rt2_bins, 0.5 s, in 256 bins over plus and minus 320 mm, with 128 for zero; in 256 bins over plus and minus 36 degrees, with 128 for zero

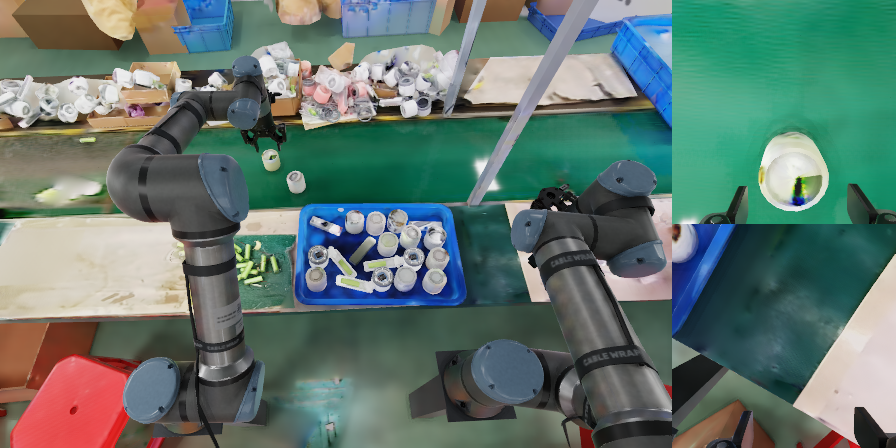R 260 -532 173, 0 0 -100, 51 -86 0, 71. L 746 186 82, 0 -1 -100, 0 -100 1, 71. Camera -98 -22 975, 51 -1 -86, -5 -100 -2

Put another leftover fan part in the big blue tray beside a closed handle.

0 128 128 128 128 128 128 48 128 128 117 128 128 128 49
